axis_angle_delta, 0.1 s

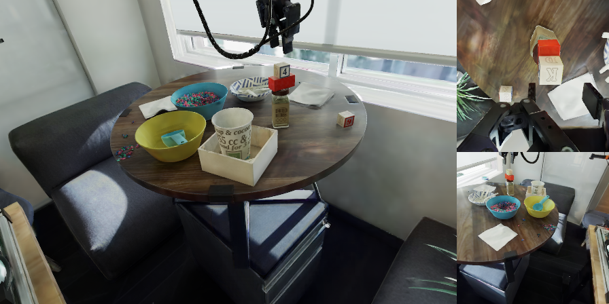R 748 -191 208, 14 -5 -99, 38 92 1, 55. Camera 233 -571 383, 51 62 -59, 71 -69 -11

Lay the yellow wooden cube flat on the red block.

position: -4.1 0.9 4.1; rotation: -0.33 0.94 -0.06 1.2; gripper: 5.5
